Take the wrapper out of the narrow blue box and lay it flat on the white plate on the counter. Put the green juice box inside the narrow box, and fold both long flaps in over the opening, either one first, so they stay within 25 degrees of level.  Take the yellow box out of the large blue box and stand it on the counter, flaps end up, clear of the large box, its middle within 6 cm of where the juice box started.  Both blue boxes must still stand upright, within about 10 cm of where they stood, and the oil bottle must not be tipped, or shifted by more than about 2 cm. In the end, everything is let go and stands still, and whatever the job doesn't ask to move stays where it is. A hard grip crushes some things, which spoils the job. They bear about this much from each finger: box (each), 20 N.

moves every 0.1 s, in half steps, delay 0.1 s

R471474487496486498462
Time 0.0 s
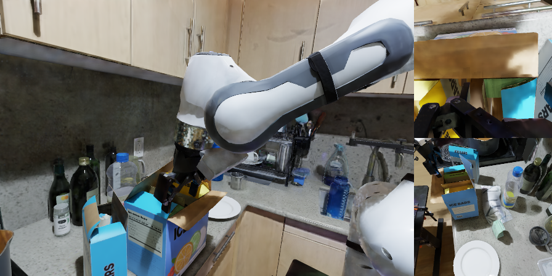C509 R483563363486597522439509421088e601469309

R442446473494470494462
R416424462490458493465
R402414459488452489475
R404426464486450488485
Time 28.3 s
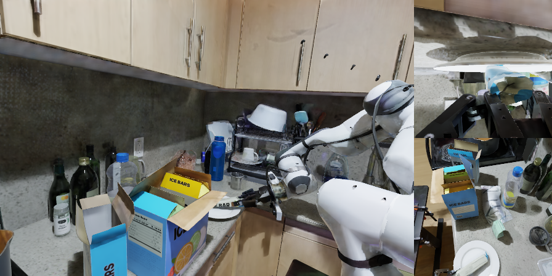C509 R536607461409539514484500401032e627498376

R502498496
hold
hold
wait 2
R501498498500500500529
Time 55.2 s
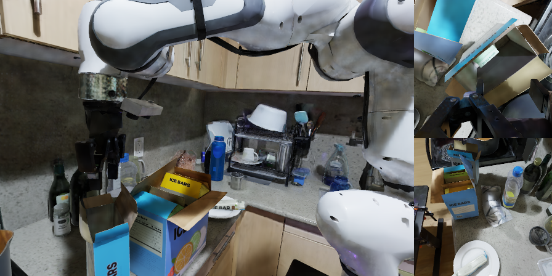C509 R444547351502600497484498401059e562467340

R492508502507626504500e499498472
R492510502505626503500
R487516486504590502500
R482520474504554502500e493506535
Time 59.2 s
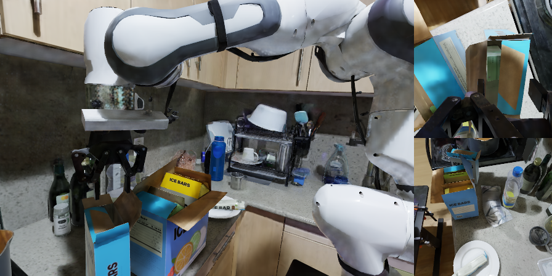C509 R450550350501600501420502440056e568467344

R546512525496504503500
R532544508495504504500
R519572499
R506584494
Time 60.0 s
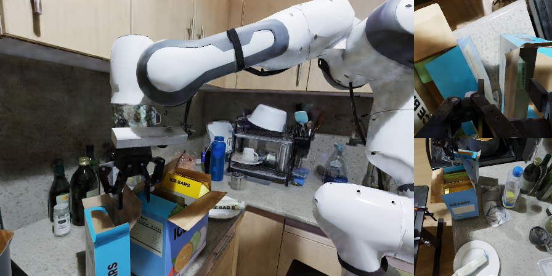C509 R458560354503600499419502441055e573467350

R469496486528502474460
R463488485534500466466
R462486491541498463476
R462488500546496461486e360552275
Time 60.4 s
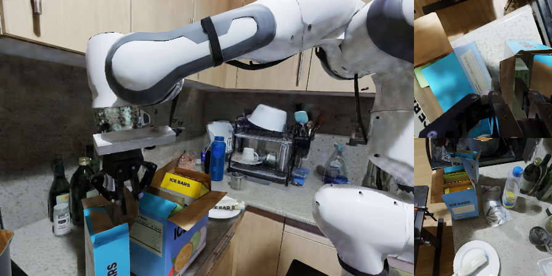C509 R457561351513599502419512442024e566466340

R467496507547496459500e363572308
R469504511543498457500
R476504514530500469500
R479498518518500483500
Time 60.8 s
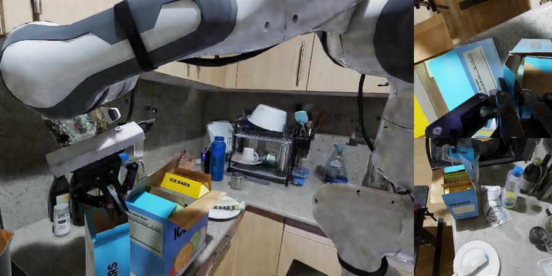C509 R454560349533592522426540446009e548473311

R468488505504500500531
R457478491493500512531
R453482482481502526528
R451490478474500536519
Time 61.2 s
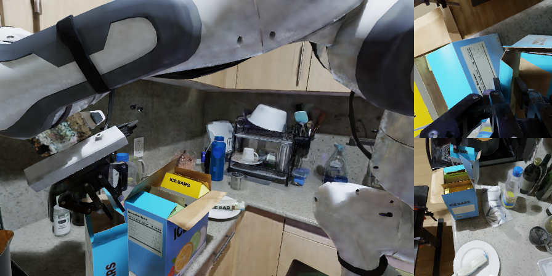C509 R451561348536589526427545448026e542478305

R457504479469500545509
R469516481465500549500
R486530479460500549500
R497540471458500548500
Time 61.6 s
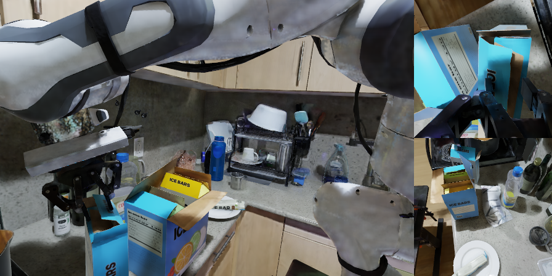C509 R442561348518597517421525444040e546475310

R505532469465500536500
R511520467474502522500e563466590
R510508469483502514500
R503500474491502509500
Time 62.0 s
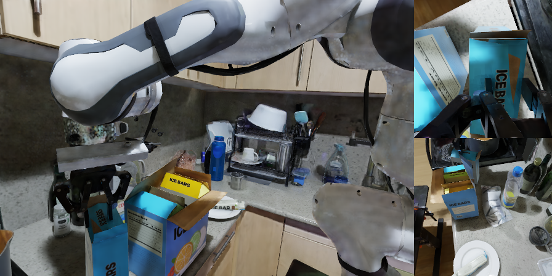C509 R442566347504600503419505441040e554469320

R501470482496502507500
R499440488499502506500
R499414493
R501394494
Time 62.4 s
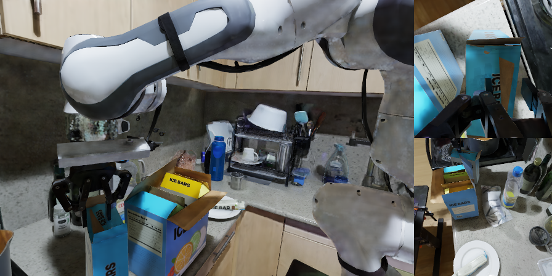C509 R442564345502600502419502441040e557468324

R506384494
R507382495
R506414497
R506446497
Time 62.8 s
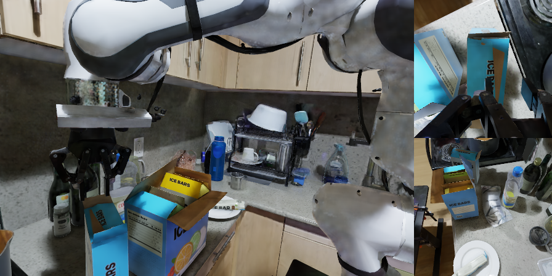C509 R442550344500600500419500441040e561467330

R507474499
R507488499
R507490499
R507490499
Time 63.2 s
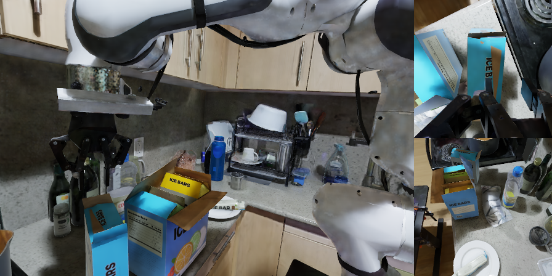C509 R442545344499600499419499441040e562466332

R504490500
R503492499
R502494501
hold
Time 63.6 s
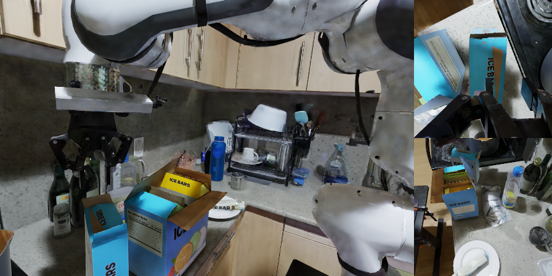C509 R442544344500600501419500442040e562466332

hold
hold
hold
hold
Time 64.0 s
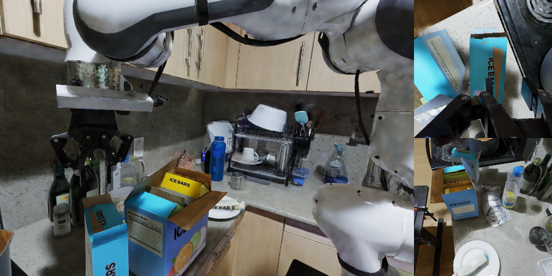C509 R442543344500600500419500442040e563466333

hold
R520500522500498500474
R537496545500498500474
R555494562497496501477
R549496544493498501487
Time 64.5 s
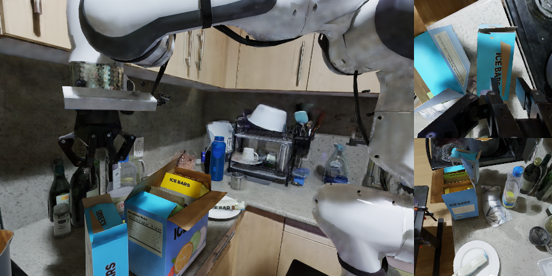C509 R445543348501600504419503442022e564466335

R552496546490494501500
R556496548492492502500
R562496558495490502500
R549498540495492502500
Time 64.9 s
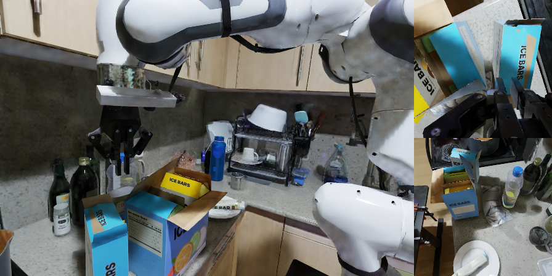C509 R452541358501600503420503440014e571467346

R550498543494488503500
R553500549496482503500
R561500560496480503500e562510536
R547502543496482503500e549508522
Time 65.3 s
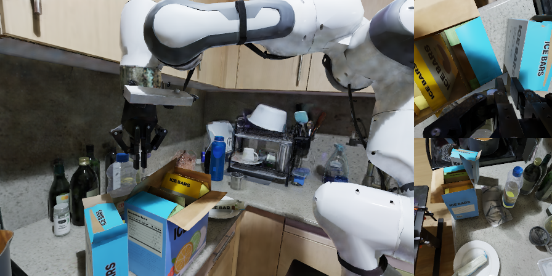C509 R459540366501600502422502437014e578468354

R549500549496480503500
R553500554499476502500
R559500564500472500500
R546502545499478502500
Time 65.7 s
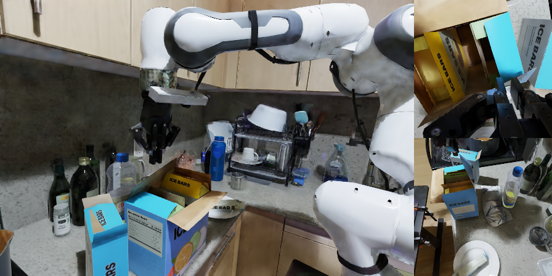C509 R465539374500600501426501432014e585469358

R547500548497476501500
R549500552497470501500
R555500559499468502500
R542502548499474502500
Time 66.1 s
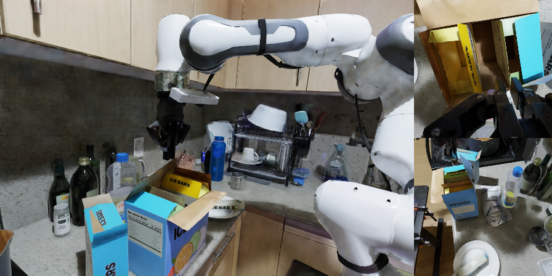C509 R472538382501600501433501425014e591472362

R539504541497476501500e536510506
R534504534497476501500e529506502
R530506532500478500500
R527506530502480501500
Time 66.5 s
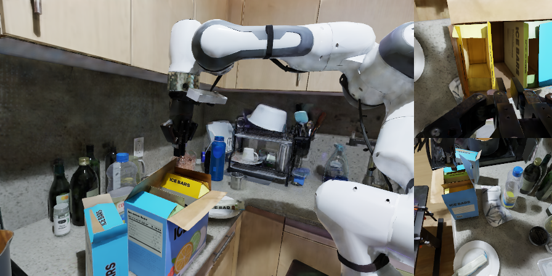C509 R479538391500600500443500418014e596474365

R522506526500484500500
R519506519500486500500
R517506518500486500500
R516506517500486500500
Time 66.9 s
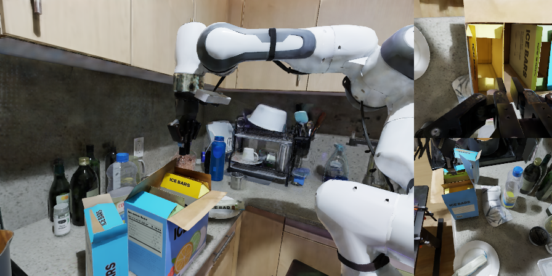C509 R482537394500600500447500415014e599475366

R516506517500486500500
R516506517500488500500
R511506513500490500500
R509506509500492500500
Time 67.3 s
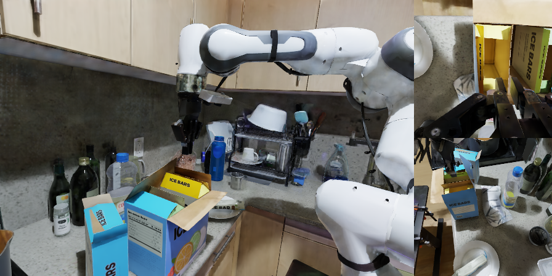C509 R484537396500600500450500413014e600476367

R505506507500494500500
R504506505500494500500
R503506504500494500500
R503506504502494501500
